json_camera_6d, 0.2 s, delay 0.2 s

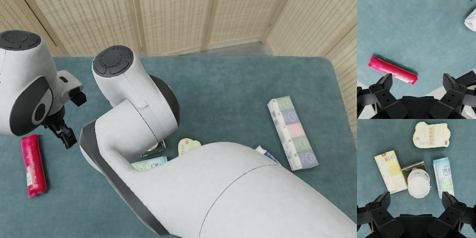R -99 15 695, 2 34 94, 0 94 -34, 85. L -336 45 667, -20 55 81, 76 61 -22, 85. Camera 870, 2 -35 -93
{"right": {"position": [-0.099, 0.015, 0.695], "rotation": [1.000, -0.009, -0.019, 0.002, 0.942, -0.337], "gripper": 0.085}, "left": {"position": [-0.336, 0.045, 0.667], "rotation": [0.612, -0.577, 0.541, 0.764, 0.608, -0.216], "gripper": 0.085}}

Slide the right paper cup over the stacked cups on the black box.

{"right": {"position": [-0.103, 0.021, 0.694], "rotation": [1.000, -0.013, 0.023, 0.020, 0.934, -0.355], "gripper": 0.085}, "left": {"position": [-0.336, 0.045, 0.667], "rotation": [0.612, -0.577, 0.540, 0.764, 0.608, -0.216], "gripper": 0.085}}
